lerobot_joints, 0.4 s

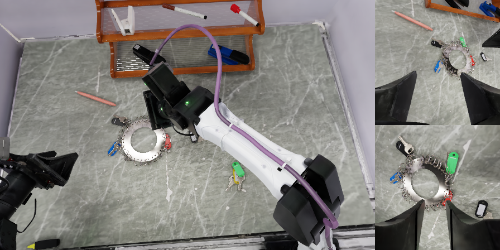R joints 41 125 107 -39 -4 27, 381 63 107, 36 41 -84, 32 -90 -30, 37. L joints 25 51 28 -7 42 -5, 283 303 166, 87 -35 -36, -19 -90 40, 78. Camera 147 -5 748, 31 -1 -95, -7 -100 -1
{"right_j1.pos": 41.1, "right_j2.pos": 125.3, "right_j3.pos": 106.9, "right_j4.pos": -38.7, "right_j5.pos": -4.2, "right_j6.pos": 27.2, "right_grip.pos": 41, "left_j1.pos": 24.7, "left_j2.pos": 51.2, "left_j3.pos": 28.1, "left_j4.pos": -6.6, "left_j5.pos": 41.6, "left_j6.pos": -4.8, "left_grip.pos": 87}

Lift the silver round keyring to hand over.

{"right_j1.pos": 45.8, "right_j2.pos": 134.2, "right_j3.pos": 121.8, "right_j4.pos": -49.0, "right_j5.pos": 8.6, "right_j6.pos": 24.6, "right_grip.pos": 66, "left_j1.pos": 24.7, "left_j2.pos": 51.2, "left_j3.pos": 28.1, "left_j4.pos": -6.6, "left_j5.pos": 41.6, "left_j6.pos": -4.8, "left_grip.pos": 85}
